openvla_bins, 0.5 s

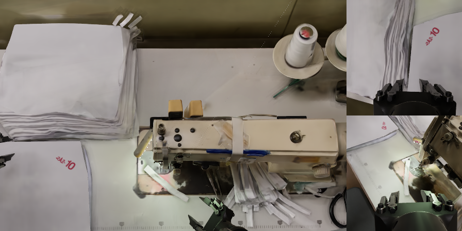R 55 218 1218, -40 -23 89, 53 -85 2, 50. L -405 79 1290, 22 -6 97, 10 99 4, 35. Camera 1335, 0 -33 -94

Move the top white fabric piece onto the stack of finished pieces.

128 128 128 128 128 128 143 129 127 145 126 124 140 74
